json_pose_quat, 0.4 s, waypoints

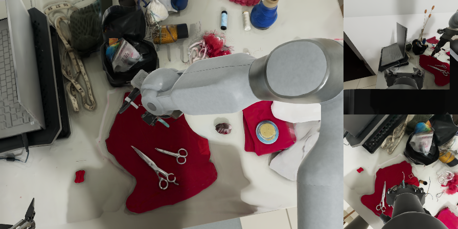R 466 -17 66, 10 10 -99, 68 -74 -1, 8. L 292 337 208, 78 -20 -59, -26 -97 -1, 89. Camera 159 -9 1215, 25 -5 -97, -18 -98 0
{"right": {"position": [0.466, -0.017, 0.066], "rotation": [0.031, -0.929, -0.362, -0.064], "gripper": 0.008}, "left": {"position": [0.292, 0.337, 0.208], "rotation": [0.056, 0.884, -0.118, 0.448], "gripper": 0.089}}

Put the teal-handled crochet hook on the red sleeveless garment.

{"right": {"position": [0.454, -0.016, 0.045], "rotation": [0.016, -0.938, -0.343, -0.045], "gripper": 0.001}}
